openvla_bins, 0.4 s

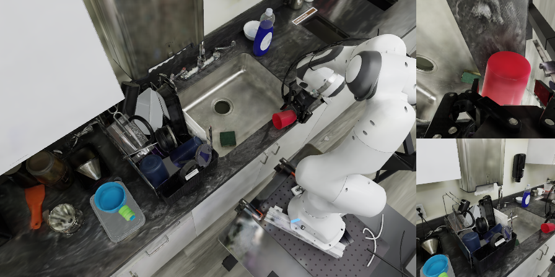R 356 -95 1367, -46 59 66, 43 80 -42, 88. Camera 1367, 0 -45 -89

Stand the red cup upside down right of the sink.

128 128 128 128 128 129 254
